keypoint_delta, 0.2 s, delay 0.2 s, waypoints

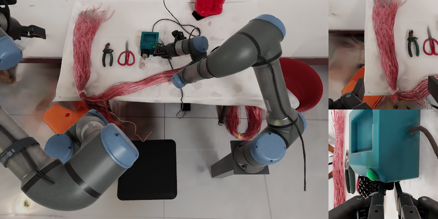R -72 993 734, -78 58 26, 59 81 -4, 16. L -493 619 537, -1 87 48, 100 0 2, 87. Camera 1038, -1 93 37, 100 2 0

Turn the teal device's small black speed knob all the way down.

R484479501537550498524519499
